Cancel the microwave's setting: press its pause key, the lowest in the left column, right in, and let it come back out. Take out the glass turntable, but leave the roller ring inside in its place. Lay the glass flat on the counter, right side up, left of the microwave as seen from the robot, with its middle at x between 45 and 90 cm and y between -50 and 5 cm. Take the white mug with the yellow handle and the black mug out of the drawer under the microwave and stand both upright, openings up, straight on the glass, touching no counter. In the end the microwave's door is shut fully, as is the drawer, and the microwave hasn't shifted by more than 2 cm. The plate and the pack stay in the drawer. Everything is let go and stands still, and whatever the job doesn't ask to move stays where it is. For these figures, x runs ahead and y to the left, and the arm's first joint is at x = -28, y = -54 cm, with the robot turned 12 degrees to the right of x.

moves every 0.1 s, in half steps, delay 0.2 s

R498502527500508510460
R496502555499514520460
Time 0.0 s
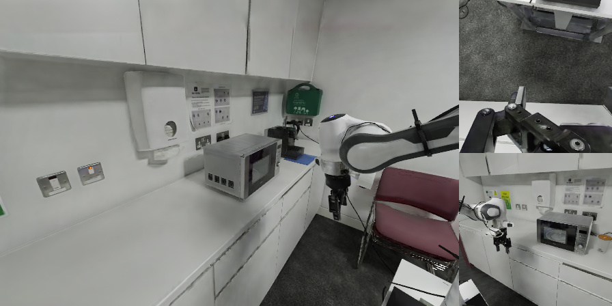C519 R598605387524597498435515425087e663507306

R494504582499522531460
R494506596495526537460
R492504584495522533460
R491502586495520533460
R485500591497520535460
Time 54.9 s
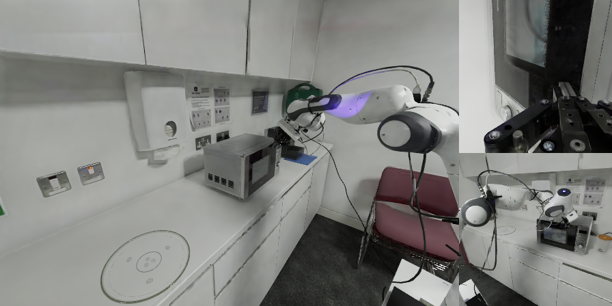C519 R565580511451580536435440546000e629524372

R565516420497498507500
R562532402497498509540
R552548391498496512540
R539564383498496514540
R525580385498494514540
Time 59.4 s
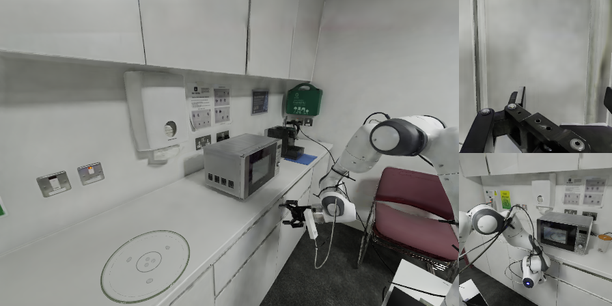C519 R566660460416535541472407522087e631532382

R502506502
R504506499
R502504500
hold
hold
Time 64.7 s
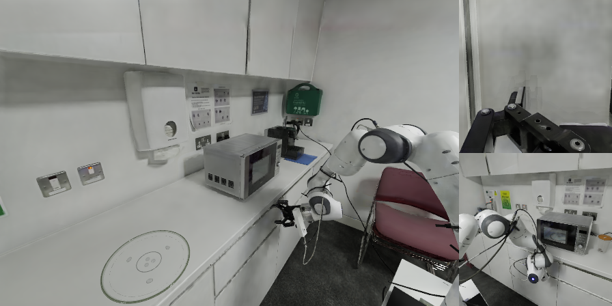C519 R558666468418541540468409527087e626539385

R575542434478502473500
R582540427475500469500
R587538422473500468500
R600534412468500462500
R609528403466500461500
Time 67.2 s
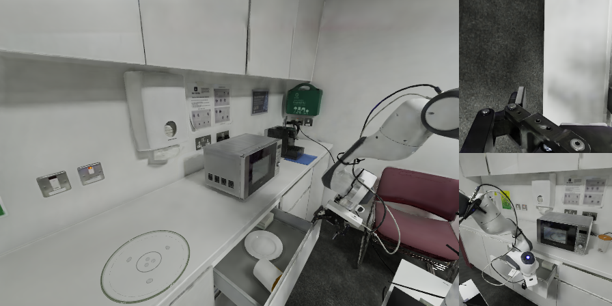C519 R611662425462593500426470560087e639511355

R587516408485502484500
R575516418488502488500
R562518428490502489500
R555518433491502491500
R549520438491502491500
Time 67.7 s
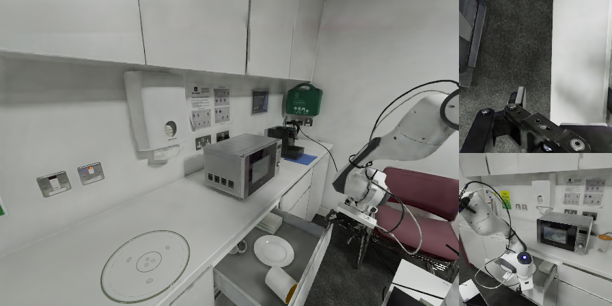C519 R622661416470595495424479562087e643509349

R549520438491502493500
R549520438493502493500
R544520443493502493500
R544520443493502493500
R542520443491502493500
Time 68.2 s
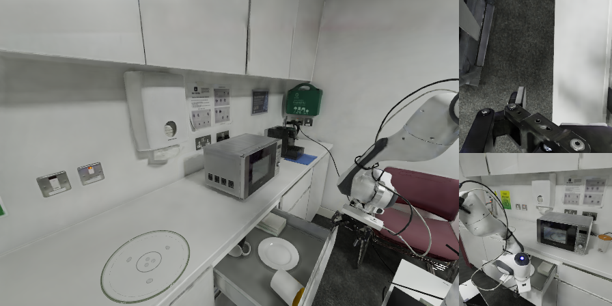C519 R626661413472596495424481563087e645508347

R542520443491500495500
R544520443491500495500
R544520441491500495500
R544520441491502495500
R540520445493502495500
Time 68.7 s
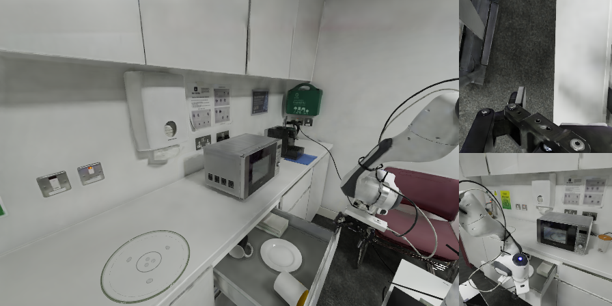C519 R628661411473596494424483563087e647507345

R535520448493502495500
R531520453493502497500
R528520455491500497500
R528520455491500497500
R528520455491500497500
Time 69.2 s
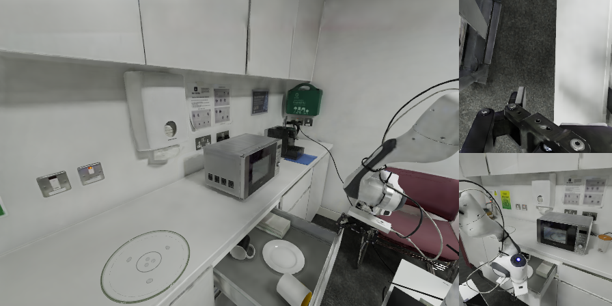C519 R630661410474596495424483563087e648507344

R528520455491500497500
R526520456491500497500
R526520456491500497500
R521512465494500499500
R517506475496500499500
R512498484498500500500
R507490495500500500500
R507454495
R505418493
R483392480502492502500
R460380463503482504500
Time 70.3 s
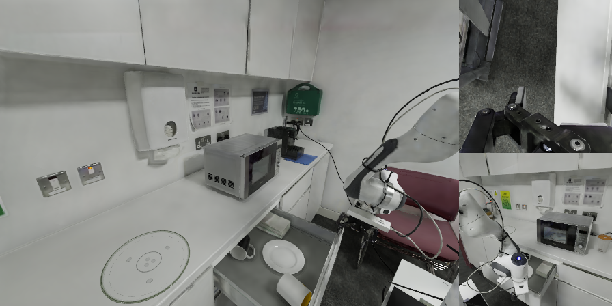C519 R631658411477597495423485562087e649506340

R437410445505468503500
R423448429506458499500
R445482431504468497500
R441502430501464494500
R440508434503460493500
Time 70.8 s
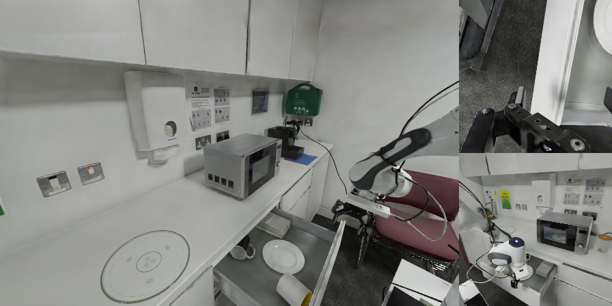C519 R620643409478597497414482547087e655504325

R454508448503468495500
R446508447505462495500
R443508446507458493500
R459506454505464495500
R450508451507460493500
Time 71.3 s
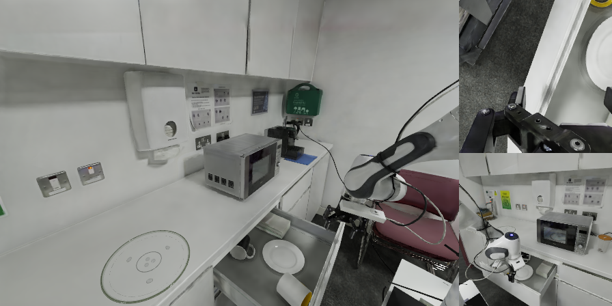C519 R609644402483598495405485529087e654504323

R446510449509456493500
R461510457505464493500
R454512452505460493500
R450516453507456491500
R464516461505464493500
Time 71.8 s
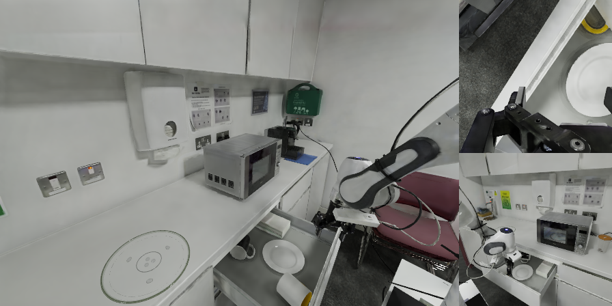C519 R597644396487599497401487507087e652504322

R453516458505460493500
R445516458507456491500
R459514468505462491500
R450516463505458491500
R445518460505456491500
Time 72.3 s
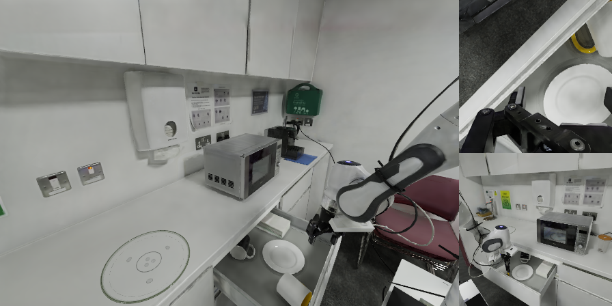C519 R586645389491600501402491484087e650504323

R459516468503464493500
R453518458503460493500
R450520453505456493500
R466518463503464493500
R463520453503460495500
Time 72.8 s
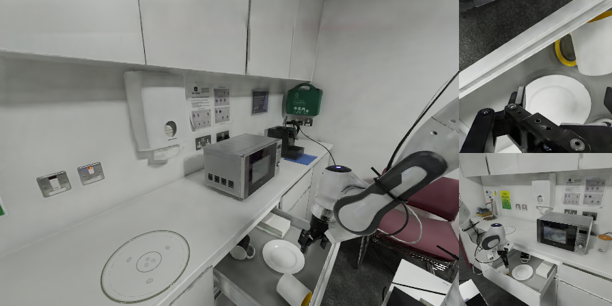C519 R576646383493600504407495463087e646504324

R460522447503456495500
R471520456503462495500
R471522452503462495500
R475522455504464497500
R477520455502464498500
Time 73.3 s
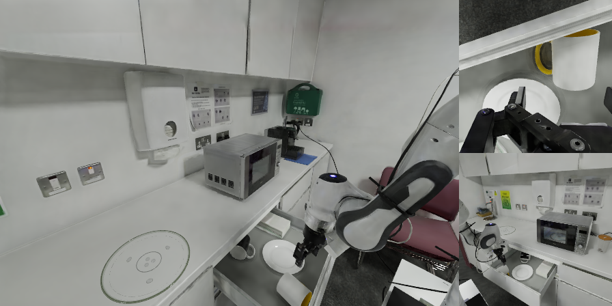C519 R567648374493599507417498444087e642505325

R484518462502470498500
R489518467501474496500
R494516475501476496500
R497514478501478496500
R497514480499480496500
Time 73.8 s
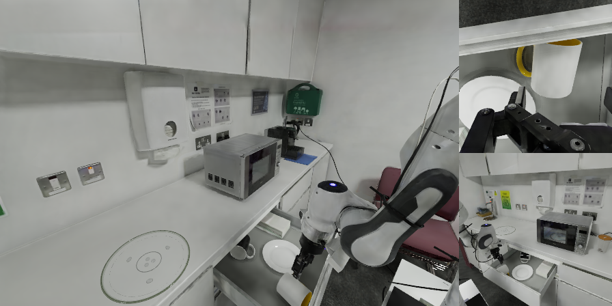C519 R561650367491599508427499432087e640505326

R499512482499482496500
R499512482499482496500
R499512482501484496500
R502512486501486496500
R504512489499488496500
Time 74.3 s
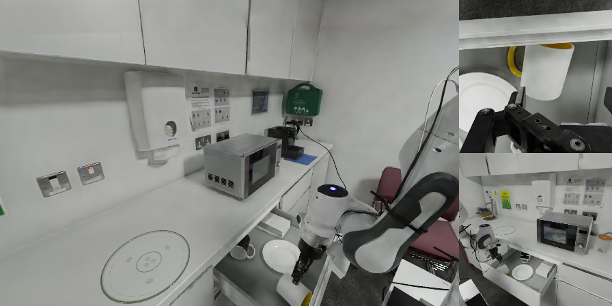C519 R559651364490599508432499427087e638505326

R507510495499492496500
R510508497499494496500
R510508497499494496500
R512508496499494496500
R512508498499496496500
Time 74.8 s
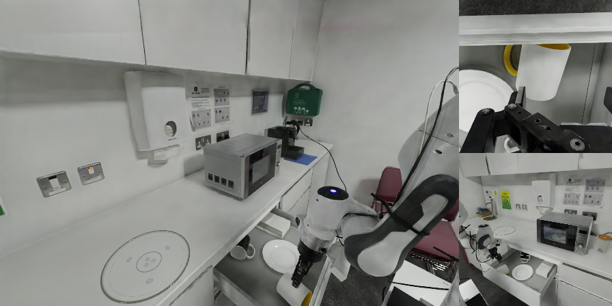C519 R558651363489599509434499425087e638505326

R510506500
R510504502
R509502503
R507500503
R506498501
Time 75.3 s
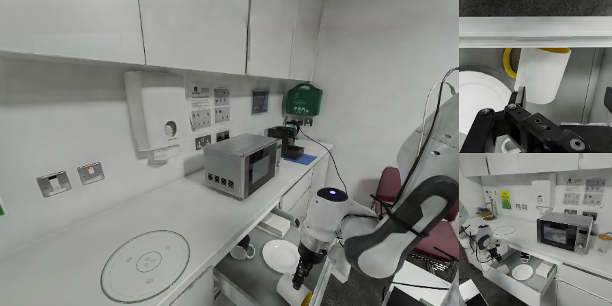C519 R559652363490599508436500424087e637506327

R506498499
R504498499
R504498499
hold
hold
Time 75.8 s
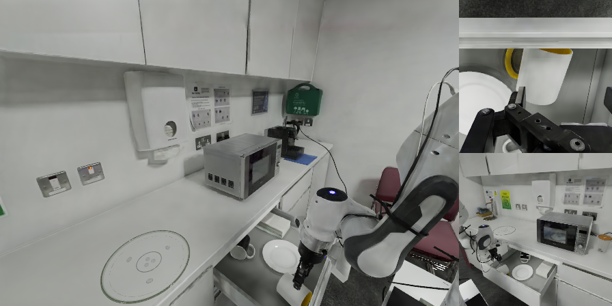C519 R560653363491599508436500424087e637506327

hold
hold
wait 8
R501524506500512502500
R502548514503522504500
R503576522505534507500
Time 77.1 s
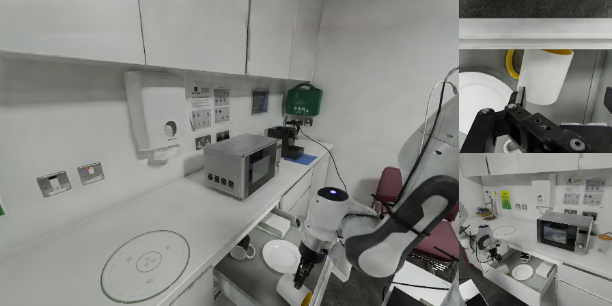C519 R560652363491599508435501424087e637506328

R497600521503542510500
R490608514500536510500e398548616
R483610511495528509500e387556608
R476588504493520507500e403550583
R472584500492512503500
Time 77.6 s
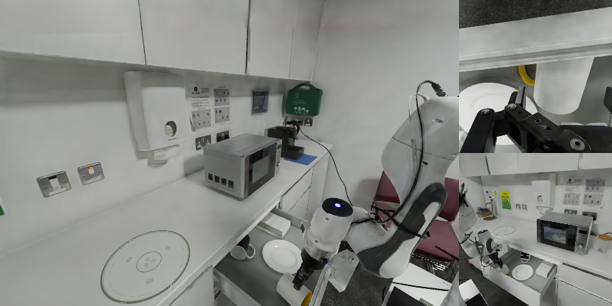C519 R564663368491598517424504436087e630509337

R467574499492506503500
R467566497494504503500
R473552496494504503500
R477548495496502503500
R479542495
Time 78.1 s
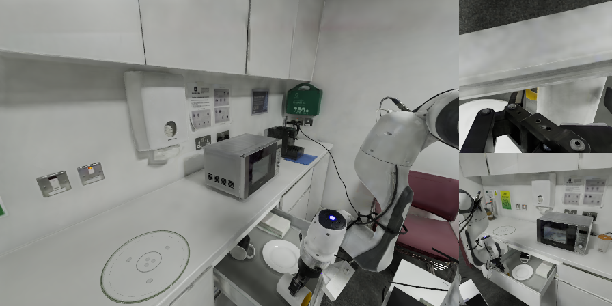C519 R562673370491598515421502439087e619514345

R481540495
R483542494496502503500
R485542496494502503500
R487544496494502503500
R487542496
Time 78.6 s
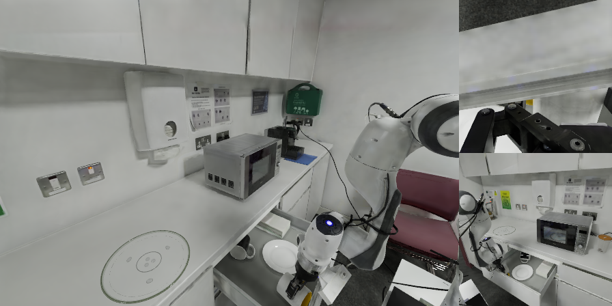C519 R561677370490598516421502439087e613518346

R489536494
R489530494
R491524493
R491520491
R491518491
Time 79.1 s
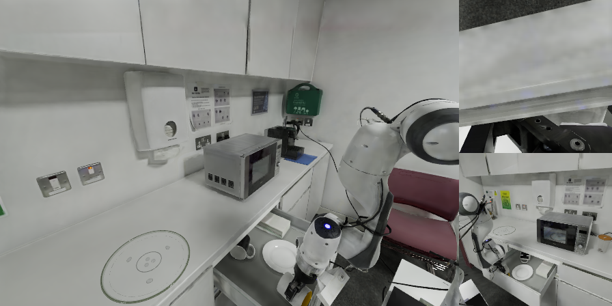C519 R560680370490598515421502439087e609520347

R491516491
R493516493
R495512495
R498508498
hold
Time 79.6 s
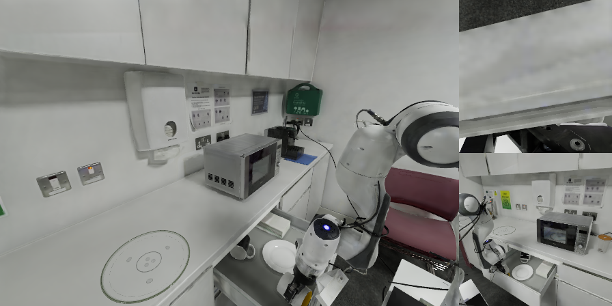C519 R559682369490598514420500439087e607522347

hold
R500496500
R500496500
R500496500
R500496500
R502496500
R502496500
R502496500
R502496500
R502496500
R502496500
R502496500
R502496500
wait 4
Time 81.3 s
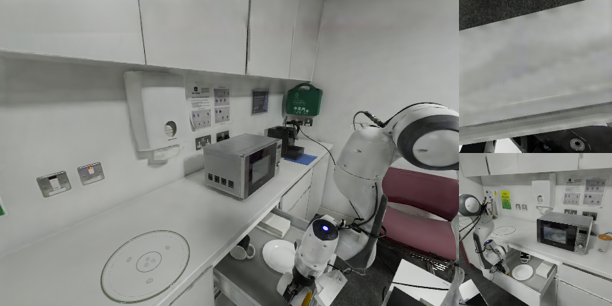C519 R559682370489598514421500439087e606522347

hold
hold
hold
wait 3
R500502502500500498460
R500502500500500498460
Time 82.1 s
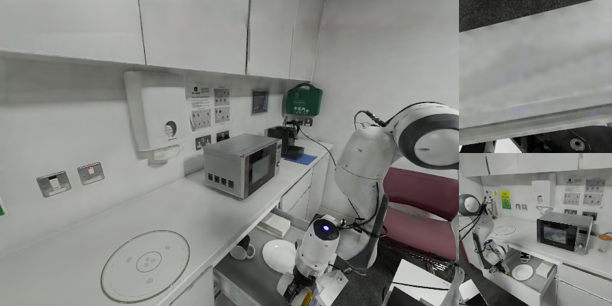C519 R559682369489599513420500439087e607522347

R500502500500500500460
R500500500502500500460
R500500500502498500460
R500500500500500500460
R498500500
